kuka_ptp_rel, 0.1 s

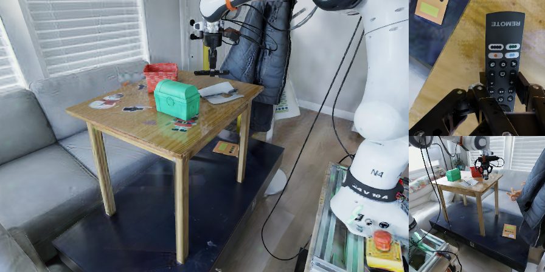R joints -32 27 14 -83 -8 110 -47, 650 -247 45, 1 -2 -100, -52 86 -2, 37. Camera 137 678 361, 44 -73 -52, -86 -51 1

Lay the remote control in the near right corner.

PTP_REL {A1 -0.56, A2 -2.33, A3 -0.47, A4 -2.92, A5 0.65, A6 0.88, A7 0.98}
GRIP(0.0)
